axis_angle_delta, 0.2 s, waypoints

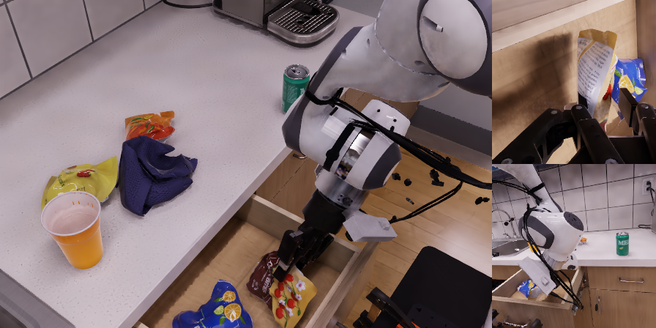R 359 -42 136, 14 61 -78, 17 76 62, 37. Camera 93 427 949, 43 -56 -71, -79 -61 0

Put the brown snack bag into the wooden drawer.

position: -0.1 0.8 -1.9; rotation: 0.97 -0.12 0.20 1.6; gripper: 3.6
